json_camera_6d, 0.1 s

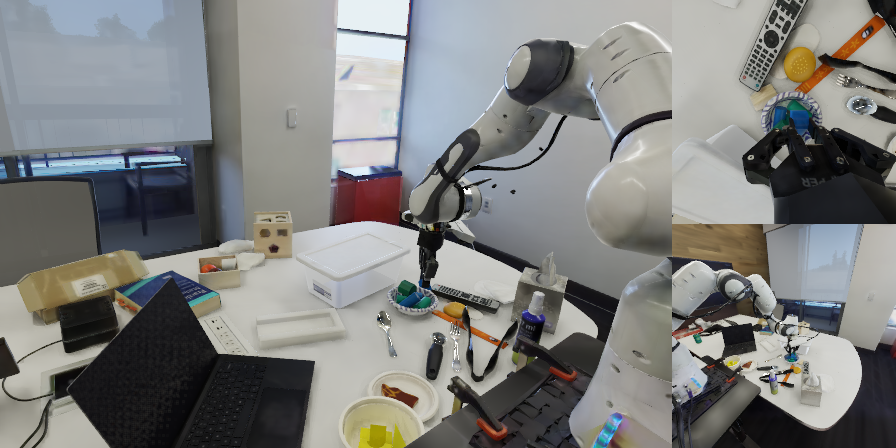R 257 164 1192, -4 94 35, 0 35 -94, 29. Camera 650, 4 -94 -34
{"arm": {"position": [0.257, 0.164, 1.192], "rotation": [0.999, 0.040, 0.018, 0.003, 0.349, -0.937], "gripper": 0.029}}

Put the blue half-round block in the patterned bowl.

{"arm": {"position": [0.260, 0.194, 1.212], "rotation": [0.999, 0.018, 0.046, 0.037, 0.336, -0.941], "gripper": 0.000}}
